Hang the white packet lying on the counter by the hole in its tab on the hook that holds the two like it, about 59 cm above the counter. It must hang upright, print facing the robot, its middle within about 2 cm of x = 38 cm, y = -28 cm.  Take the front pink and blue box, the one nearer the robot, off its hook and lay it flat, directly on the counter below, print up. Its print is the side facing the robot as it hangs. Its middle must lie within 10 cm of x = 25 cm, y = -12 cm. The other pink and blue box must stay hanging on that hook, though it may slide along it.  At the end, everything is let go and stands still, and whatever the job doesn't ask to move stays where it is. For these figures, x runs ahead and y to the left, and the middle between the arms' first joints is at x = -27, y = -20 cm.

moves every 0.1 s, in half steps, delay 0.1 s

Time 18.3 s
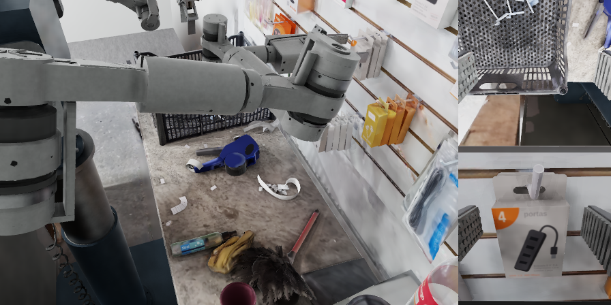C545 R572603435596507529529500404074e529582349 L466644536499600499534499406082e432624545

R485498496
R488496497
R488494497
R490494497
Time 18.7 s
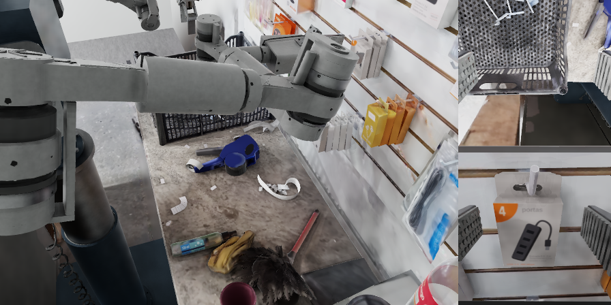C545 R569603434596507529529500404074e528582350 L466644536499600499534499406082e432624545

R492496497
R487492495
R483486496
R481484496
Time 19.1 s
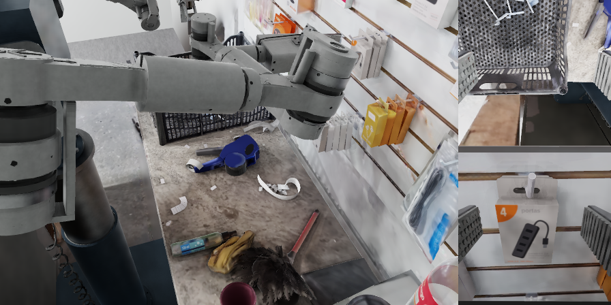C545 R566601432596507529529500404074e528582350 L466644536499600499534499406082e432624545

R483484496
R492492497
hold
hold
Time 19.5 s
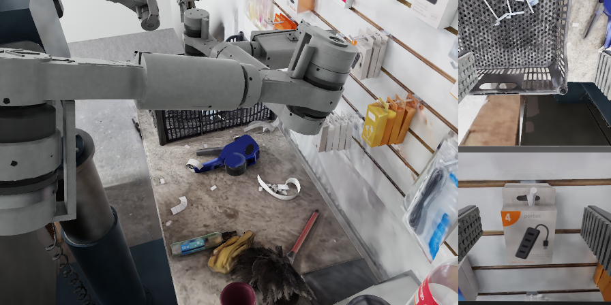C545 R565599432596507529529500404074e528581351 L466644536499600499534499406082e432624545

hold
R498512482500502502500e503500494
R492544432501510508500e510502481
R488572377499518512500e514504466
R487578349495520513500e519504458
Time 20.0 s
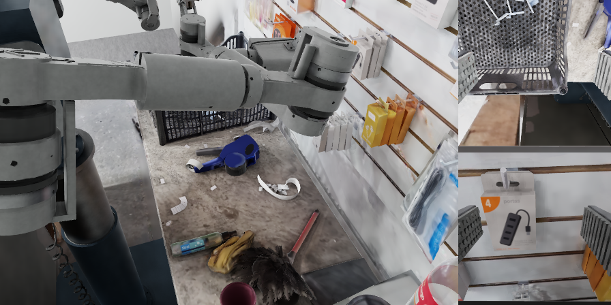C545 R563607418597511522522502402074e530581348 L466644536499600499534499406082e432624545

R487566352495520511500e517504458
R491538398496512504500e511502473
R496514462e505500489
R499502494
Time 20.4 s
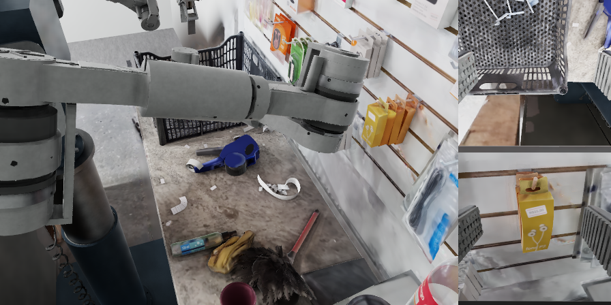C545 R560618396598517512513499401074e532581342 L466644536499600499534499406082e432624545

hold
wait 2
L508502497e502500500
L525502489504496498500e509498493
L550502476509492493500e521494486
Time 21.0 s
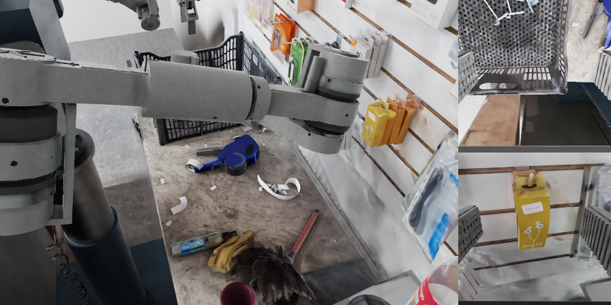C545 R560618396598517512513499401074e532582342 L468644535499600500535500406082e434623544

L574504463513488487500e532490476
L593502453516488482500e539488469
L608500443520488478500e546482465
L624494436523488471500e550478458
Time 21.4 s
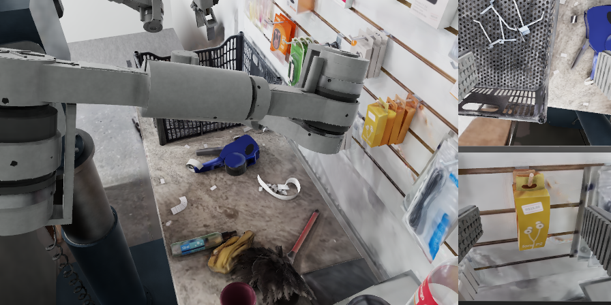C545 R560618396598517512513499401074e532582342 L488645526513598512545505411082e441621538

L631486429526492465500e553476452
L634474418526496459500e552474448
L637462408525500453500e552470446
L633450398522504449500e548470444
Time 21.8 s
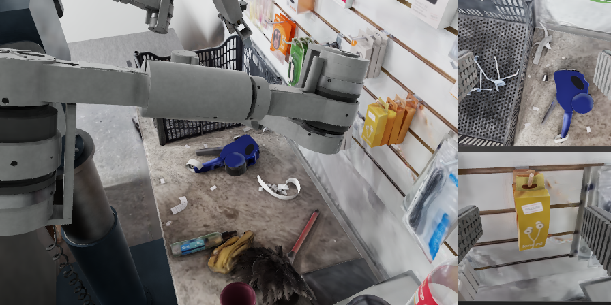C545 R560618396598517512513499401074e532582342 L518640509541586531552506415082e451616528

L620442390520510449500e544470445
L602438384521516451500e538472445
L585438382517518454500e531474450
L568440386513520458500e527476455
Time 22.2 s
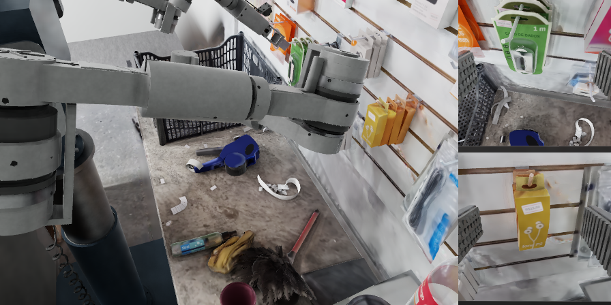C545 R560618396598517512512499401074e532582342 L541626485572560535545499411082e460610517

L547448402512518466500e520480464
L530464424507514477500e515486472
L515478454504510485500e508492485
L504494483502504496500e502498496
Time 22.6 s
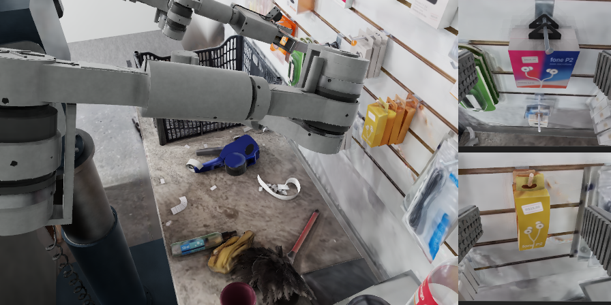C545 R560618396598517512512499401074e532582342 L548618468586543529534497406082e463607511

hold
hold
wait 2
L510502503503500492495
L521506508506500485495
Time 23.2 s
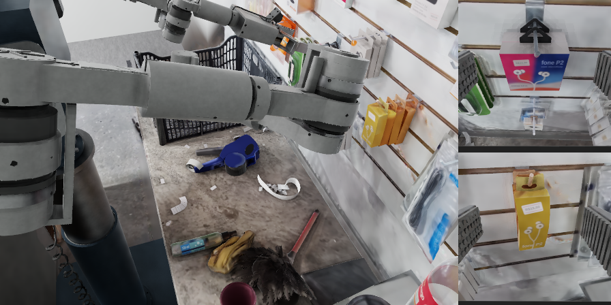C545 R560618396598517512512499401074e532582342 L550617467588538530533496406080e463607511

L513508507503500492494
L515508506503500492493
L523506509504500485494
L513506509505498491495
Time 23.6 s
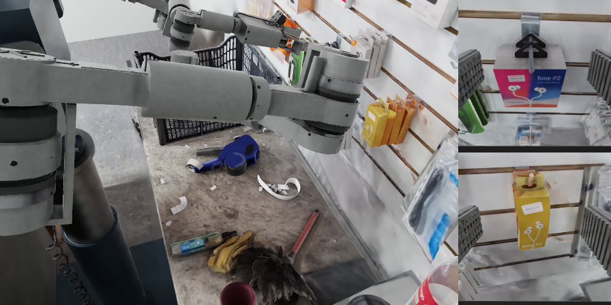C545 R560618396598517512512499401074e532582342 L554619468590530530533496406070e462609512

L513508507505500491494
L523506507504500485495
L513506505503500492500
L513506507503500492494
